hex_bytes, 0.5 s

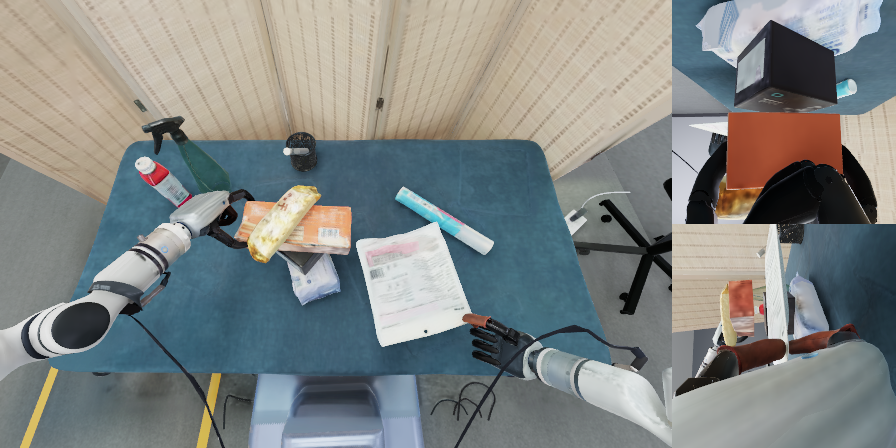R 247 598 51, -76 16 63, 13 99 -10, 0, tips 19 95 109, 13 106 141, 1 78 88, -14 83 75, -29 89 63. L -193 537 228, 82 57 -3, 4 0 100, 79, tips 33 78 131, 46 144 143, 46 79 85, 56 80 67, 67 77 50. Camera 761, -2 92 39, 100 2 0

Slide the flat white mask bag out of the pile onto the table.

88DABE67767681580BFFF80080080080080080080080080080080080080080080080080080080080080077D800800800800800800800800800800800800800800800
